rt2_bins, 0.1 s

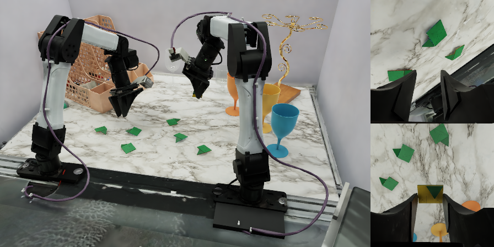R 336 -100 158, -3 45 -89, 100 6 0, 39. L 275 165 74, -27 -32 -91, -51 -75 42, 40. Camera -641 -243 687, 81 16 -56, 19 -98 0

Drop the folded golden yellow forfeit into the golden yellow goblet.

0 135 112 141 137 124 105 155 130 129 127 136 121 101 94
